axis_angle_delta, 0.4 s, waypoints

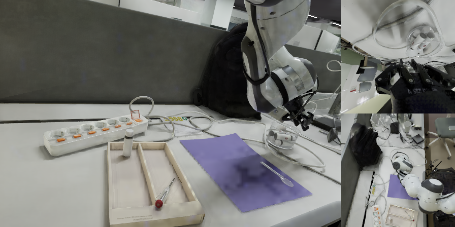R 481 -476 111, -16 -69 -70, 98 -22 0, 36. Camera 78 330 350, 80 -48 -36, -45 -88 18

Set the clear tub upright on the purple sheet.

position: -0.2 0.2 -4.6; rotation: 0.46 0.88 0.11 0.4; gripper: 2.6
